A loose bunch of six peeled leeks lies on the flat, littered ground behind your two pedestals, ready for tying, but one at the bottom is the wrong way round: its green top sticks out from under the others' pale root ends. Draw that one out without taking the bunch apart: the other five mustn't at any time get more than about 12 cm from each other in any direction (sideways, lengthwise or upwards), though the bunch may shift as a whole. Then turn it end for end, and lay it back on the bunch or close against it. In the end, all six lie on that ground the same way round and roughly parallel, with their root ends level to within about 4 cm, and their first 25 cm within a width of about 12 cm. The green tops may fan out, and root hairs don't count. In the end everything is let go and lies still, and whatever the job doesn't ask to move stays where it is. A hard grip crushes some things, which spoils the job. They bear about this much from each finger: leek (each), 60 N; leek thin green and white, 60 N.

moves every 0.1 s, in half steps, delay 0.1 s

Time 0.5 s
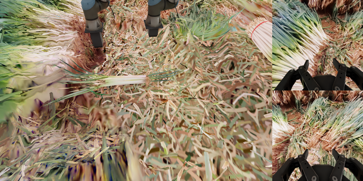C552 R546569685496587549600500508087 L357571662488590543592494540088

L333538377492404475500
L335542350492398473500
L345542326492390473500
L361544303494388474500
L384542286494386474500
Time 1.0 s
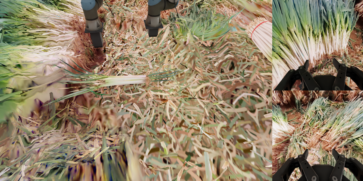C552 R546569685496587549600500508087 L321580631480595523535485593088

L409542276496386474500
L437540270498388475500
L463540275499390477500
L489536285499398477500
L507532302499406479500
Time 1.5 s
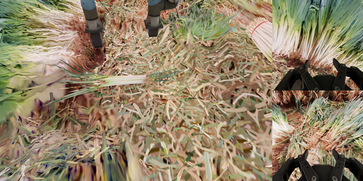C552 R546569685496587549600500508087 L304589581487599505448489585088

L523528322498416481500
L531524349499426485500
L533520381499440487500
L530514413500456492500
L521508448499474494500
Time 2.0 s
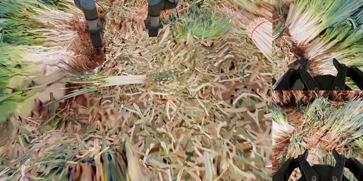C552 R546569685496587549600500508087 L310595546498600500409498541088

L510502478500488498500
L503502495
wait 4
L499500494
L501506478
L508512450
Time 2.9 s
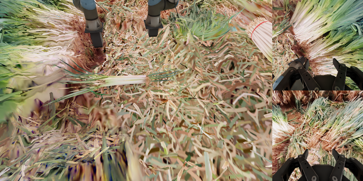C552 R546569685496587549600500508087 L312596541500600500406500533088

L515520421500504500500
L525526397
L536532377500506500500
L553536359
L573542345500506500500
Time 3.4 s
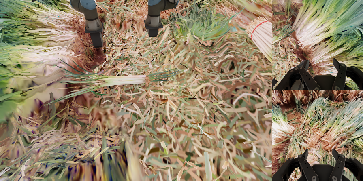C552 R546569685496587549600500508087 L317601520499600500407500535088

L595546338
L618550337500506500500
L640554339500506500500
L663556347500508500500
L682558361500506500500
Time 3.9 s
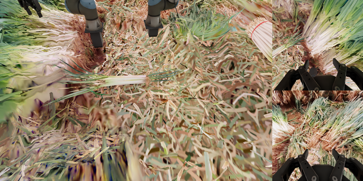C552 R546569685496587549600500508087 L341611484499600499408499540088

L698558380500506500500
L710560399500506500500
L717558421500508498500
L718558444500506498500
L712554466502506499500
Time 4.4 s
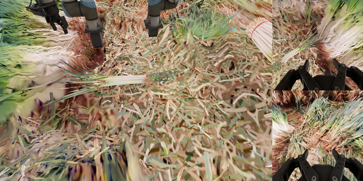C552 R546569685496587549600500508087 L387624460499600499410500544088

L701552486502504500500
L685546500502506500500
L665542514
L641538520500504500500
L614532524
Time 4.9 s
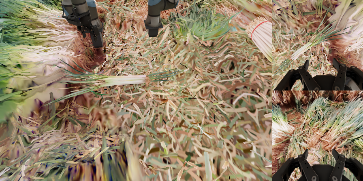C552 R546569685496587549600500508087 L429634458500600500412500548088

L582524518500502500500
L549514512
L521508505
L506504501
hold
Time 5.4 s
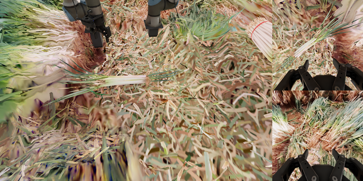C552 R546569685496587549600500508087 L444638461500600500413500549088

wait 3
L504500499500502500500
L515502498500506500500
L535508492500512500500
L554512489500518500500
L571518487500522500500
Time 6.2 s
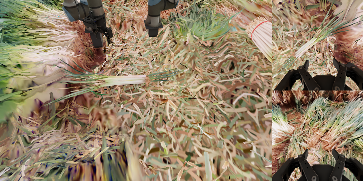C552 R546569685496587549600500508087 L447639460500600500415500553088

L586522486500526500500
L600528487500530500500
L613534491500534500500
L622538497500536500500
L627544502500536500500
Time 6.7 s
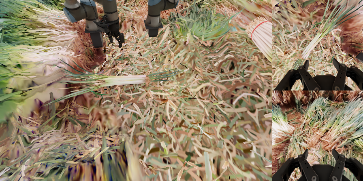C552 R546569685496587549600500508087 L469645458500600500429500570087

L632546508500538500500
L632550514500538500500
L633550522500538500500
L625552527500538500500
L620552532500536500500
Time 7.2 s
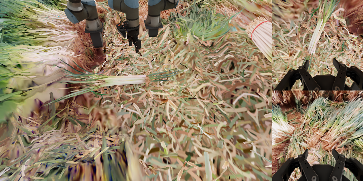C552 R546569685496587549600500508087 L498656461500600500453500588087

L611552533500534500500
L599548535500528500500
L585542533500526500500
L569536529500520500500
L552526523500516500500
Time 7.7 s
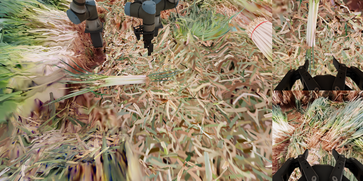C552 R546569685496587549600500508087 L521667468500600500475500597087

L532516514500510500500
L513506505
L504502501
hold
hold
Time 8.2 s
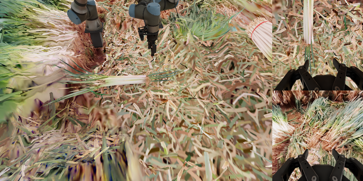C552 R546569685496587549600500508087 L526670471500600500481500598087

hold
L509532473
L521604416
L523676364
L513674373
L500600432
L498530483
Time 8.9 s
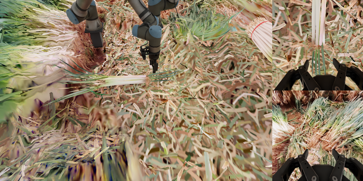C552 R546569685496587549600500508087 L530696451500600500481500598087

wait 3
L498510500
L496522499
L494534499
L492536498
L494530499
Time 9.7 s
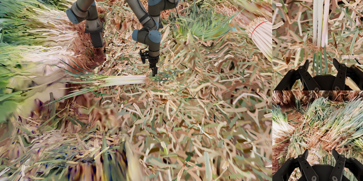C552 R546569685496587549600500508087 L529701450500600500481500598087

L494528499
L494528499
L494530499500500498500
L494526499
L496524501
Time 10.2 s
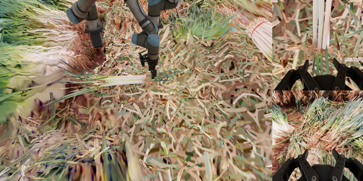C552 R546569685496587549600500508087 L528707449500600500481500598087

L496522501
L496520501
L496518499
L496516499
L498516500
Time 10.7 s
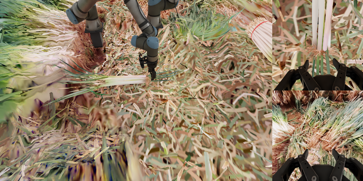C552 R546569685496587549600500508087 L528711449501600500481500598087

L500512500
L500512500
L500510500
L500512500
L500510500
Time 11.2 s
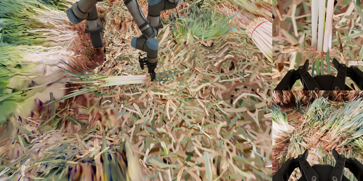C552 R546569685496587549600500508087 L527713449501600500481500598087

L500510500
L500508500
L500508500
L500506500
L500506500
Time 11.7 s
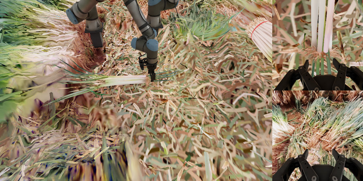C552 R546569685496587549600500508087 L527715449501600500481500598087

L500508500
L500508500
L500508500
L500506498
L500508498
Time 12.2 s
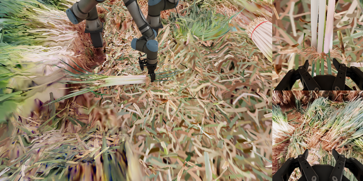C552 R546569685496587549600500508087 L527716449501600500481500598087

L500508500
L500506500
L500504500500502500460
L500502500500502500460
L500502500500502500460
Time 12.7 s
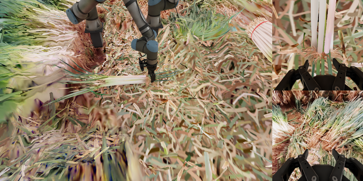C552 R546569685496587549600500508087 L528717449501600500481500598080

L498502500500500502463
L498502501500500502473
L498502501500500502485
L498502501500500500487
L498502501500500500488
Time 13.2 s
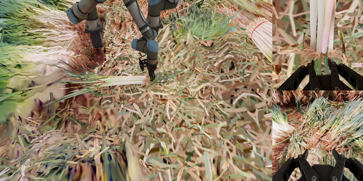C552 R546569685496587549600500508087 L528717449500600500482500598048

L498502501500500500488
hold
hold
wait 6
L552486505501500494490
L648454516504500484490
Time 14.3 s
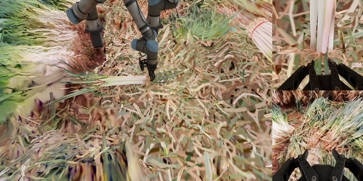C552 R546569685496587549600500508087 L528717449501600500481501598047

L691438526505500479490
L626458523503500486493
L537488509
hold
hold
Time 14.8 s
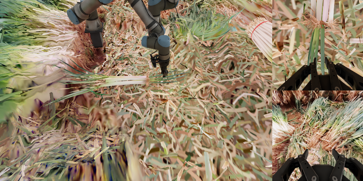C552 R546569685496587549600500508087 L553708452510599502481500598035

hold
L500500500500502500539
L500498500500502500539
L500498500500500500538
L500498500500500500527
L500498500500500500515
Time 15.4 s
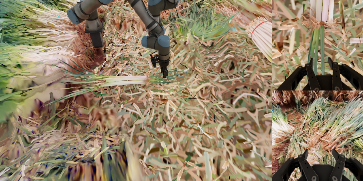C552 R546569685496587549600500508087 L553709452510599502482500598064

hold
hold
hold
L444508486510504509500
L339520469527514523500
L295522464535518527500
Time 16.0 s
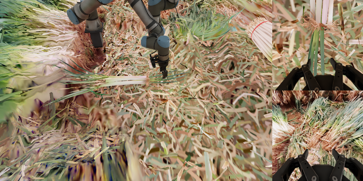C552 R546569685496587549600500508087 L547710451507600505483496599074

L363512479522514518500
L460502494507504506500
hold
hold
hold
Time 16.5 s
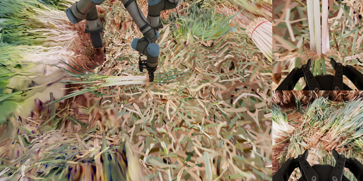C552 R546569685496587549600500508087 L525712447497598517492483598074

hold
L500506500
L498510501
L498512501
L496512501
L496512499
L496510499
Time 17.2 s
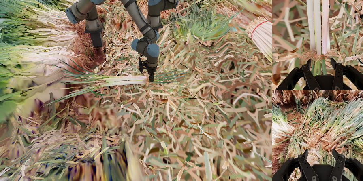C552 R546569685496587549600500508087 L525713447498598517491483598074

L496510499
L498508500
L496508499
L496508499
L496508499
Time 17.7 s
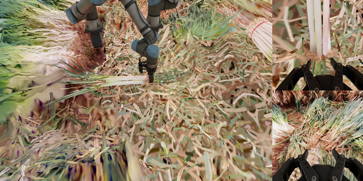C552 R546569685496587549600500508087 L525714447498598517491483598074

L496510501
L496508499
L496508499
L496508499
L498508500
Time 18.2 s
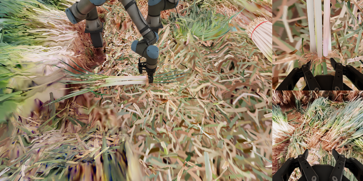C552 R546569685496587549600500508087 L524716447497598517491483598074

L498508500
L496508499
L498504500500500498460
L498504500500500498460
L498502501500500498460
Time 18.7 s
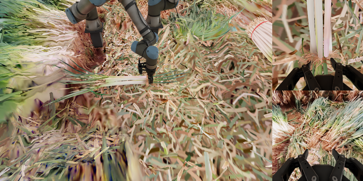C552 R546569685496587549600500508087 L524717447498598517491483598066

L498502500500500500460
L498502501500500500460
L498502501500500500460
L498502501500500500460
L498502501500500500461
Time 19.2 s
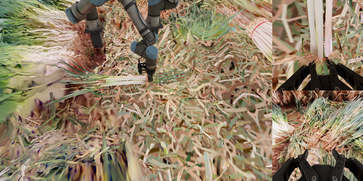C552 R546569685496587549600500508087 L524717447499599517491483598039

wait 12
L526500504
L584492508
L640486518
L500500500500500500464
L500500500500500500467
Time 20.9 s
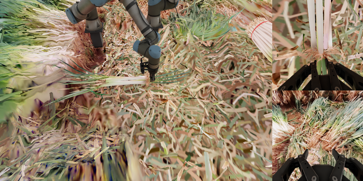C552 R546569685496587549600500508087 L527715447498599517492483598029

L513498491498500500474
L509496496500500500476
L489500501500500500477
L499496498500500500477
L502496499
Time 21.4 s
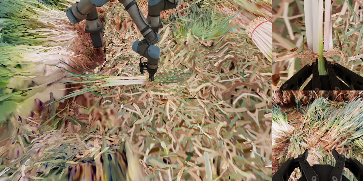C552 R546569685496587549600500508087 L527715447498599517492483598023

L502496499
hold
hold
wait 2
L538476503498502491490
L577454506493502486490
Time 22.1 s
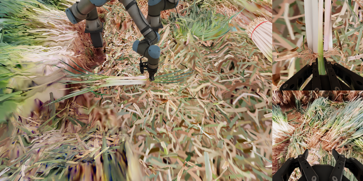C552 R546569685496587549600500508087 L527715447498599517492483598023

L609436508491502479490
L609436508490500481490
L609436508491502479490
L609436508490502481490
L609436508490502481490
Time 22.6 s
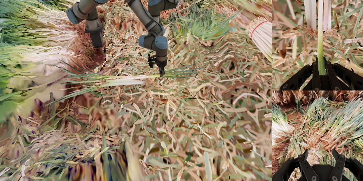C552 R546569685496587549600500508087 L550702448513599510491491599023

L609434508492502482490
L607436508492502482490
L607438508492502482490
L568418507493510494490
L532394504496520509490
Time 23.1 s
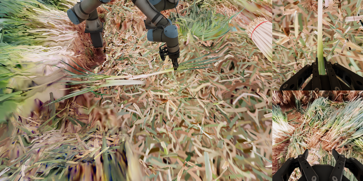C552 R546569685496587549600500508087 L574687450526596503492499600023

L502372500500528518490
L507368498500528518490
L502416499501518513490
L502462500501508506490
hold
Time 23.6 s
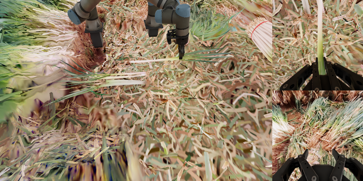C552 R546569685496587549600500508087 L576664450516599499509500600022

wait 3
L499502498
L491504494500506500490
L479506487501514502490
L464508479503522503490
L451506472505528503490
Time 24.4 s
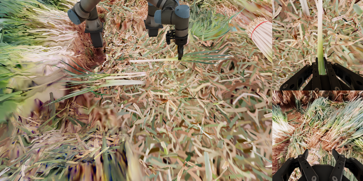C552 R546569685496587549600500508087 L574665449515599499514499599022

L438510466507534506490
L429512462509542506490
L419514460508548508490
L407516459510552509490
L399516457510556511490
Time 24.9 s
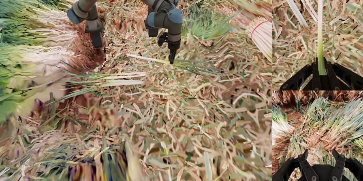C552 R546569685496587549600500508087 L559667441511599501543495590022

L391518457510562511490
L384518459509566513490
L376518461509568513490
L369518462509570513490
L366520467507574514490
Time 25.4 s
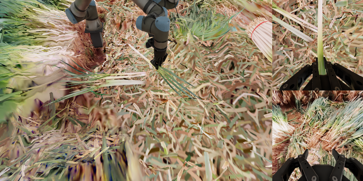C552 R546569685496587549600500508087 L533672432503600505581495558022

L363518472507576514490
L359518478506578516490
L356518481506578516490
L357518488506578518490
L357516494506578518490
